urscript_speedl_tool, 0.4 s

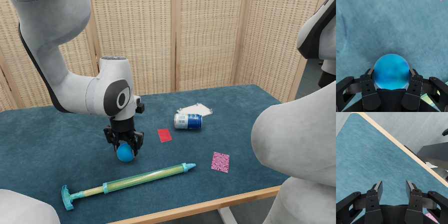R 464 359 526, 0 100 0, -60 0 -80, 42. L -147 500 537, -1 100 -2, 96 0 -29, 53. Camera 543, 0 53 85, 100 0 0

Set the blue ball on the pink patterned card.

speedl(in_tool([0.000, 0.000, 0.000, 0.00, 0.00, 0.00]), a=5) # right
rq_move(129) # right
speedl(in_tool([0.000, 0.000, -0.075, 0.00, 0.00, 0.00]), a=5) # left
rq_move(217) # left
